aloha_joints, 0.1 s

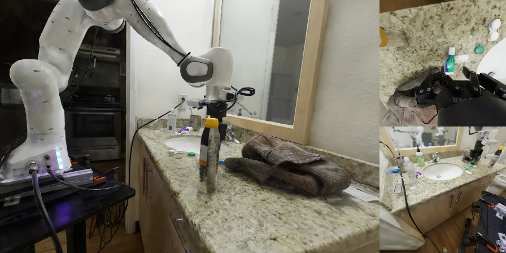R joints -36 24 -20 -111 10 133 -23, 361 -501 65, -1 0 -100, 64 77 0, 63. Camera -241 -822 242, 80 58 -15, 59 -80 5
[-0.624, 0.410, -0.341, -1.945, 0.179, 2.325, -0.395, 0.71]

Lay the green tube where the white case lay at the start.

[-0.618, 0.430, -0.347, -1.963, 0.198, 2.368, -0.347, 0.71]
